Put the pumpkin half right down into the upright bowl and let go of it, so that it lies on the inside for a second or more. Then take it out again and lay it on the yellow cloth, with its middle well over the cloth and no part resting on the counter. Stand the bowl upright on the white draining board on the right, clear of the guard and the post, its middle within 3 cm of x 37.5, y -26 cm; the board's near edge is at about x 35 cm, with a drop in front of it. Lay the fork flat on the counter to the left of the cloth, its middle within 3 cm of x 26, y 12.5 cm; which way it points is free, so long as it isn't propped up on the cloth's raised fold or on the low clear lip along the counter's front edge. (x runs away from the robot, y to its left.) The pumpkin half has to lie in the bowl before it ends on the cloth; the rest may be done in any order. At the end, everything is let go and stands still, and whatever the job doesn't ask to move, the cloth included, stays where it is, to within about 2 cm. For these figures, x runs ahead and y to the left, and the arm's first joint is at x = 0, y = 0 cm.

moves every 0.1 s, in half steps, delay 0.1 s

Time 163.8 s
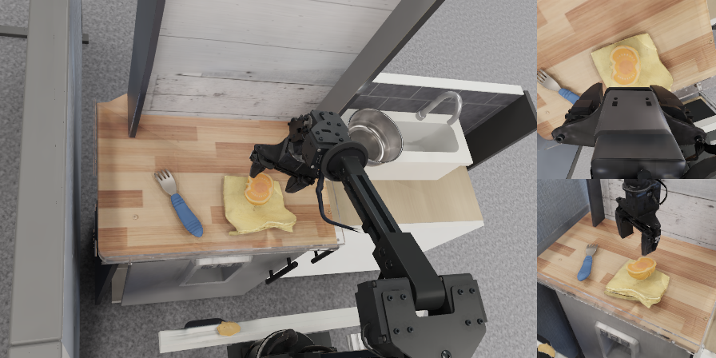C559 R554658325500600499404501529050

hold
hold
hold
hold
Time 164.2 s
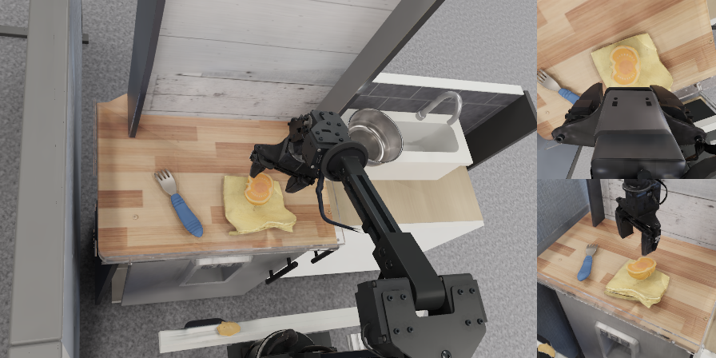C559 R554658325500600499404501529050

done
